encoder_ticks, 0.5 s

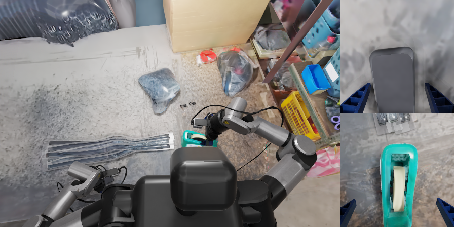R joints -56 -65 46 -114 95 -77 64, 347 -128 170, 4 34 -94, 99 -11 1, 101. L joints 31 68 -1 -123 -127 -67 -45, 142 406 5, 0 -1 -100, -92 -40 0, 68. Camera -16 51 1218, 42 -1 -91, -2 -100 0
1415,1312,2568,745,3134,1176,2776,101,2403,2827,2036,646,607,1285,1536,68

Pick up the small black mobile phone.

1415,1312,2568,745,3134,1176,2776,102,2409,2831,2042,640,610,1286,1533,13
